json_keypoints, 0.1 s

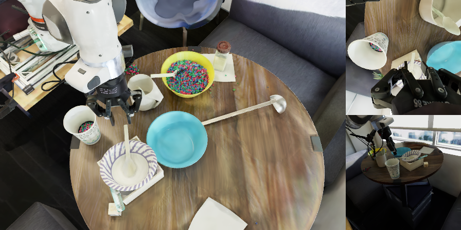R 574 -139 128, 22 -17 -96, 66 75 2, 41. Camera 890 -287 786, -30 34 -89, 75 67 0
{"arm": {"points": [547.1, -118.5, 243.6, 553.7, -162.3, 127.9, 594.2, -116.4, 129.1]}}

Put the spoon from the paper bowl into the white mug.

{"arm": {"points": [553.9, -116.3, 240.2, 559.4, -159.4, 124.3, 599.2, -113.6, 125.1]}}
